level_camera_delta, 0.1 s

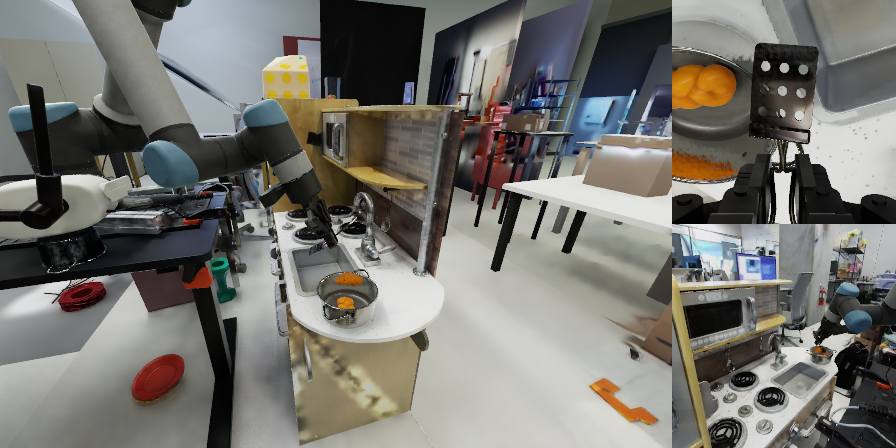R -12 258 527, 44 90 -3, 8 0 100, 12. Camera 405, 0 39 92, 100 0 0

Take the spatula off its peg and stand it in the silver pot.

R490511436500503501489
